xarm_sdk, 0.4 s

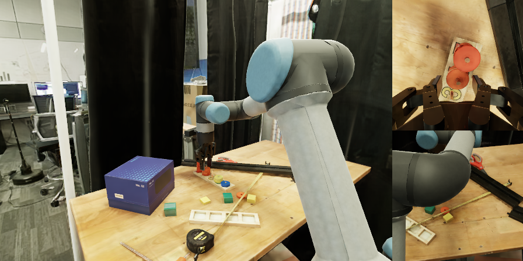R 668 -158 61, -2 0 -100, 18 -98 -1, 47. Camera 52 474 444, 71 -66 -25, -69 -73 -3
arm.set_servo_cartesian([667.7, -157.6, 60.8, -179.7, 0.9, 10.4])
arm.set_gripper_position(472)

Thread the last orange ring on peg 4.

arm.set_servo_cartesian([668.3, -158.1, 69.0, -180.0, 0.3, 10.3])
arm.set_gripper_position(473)
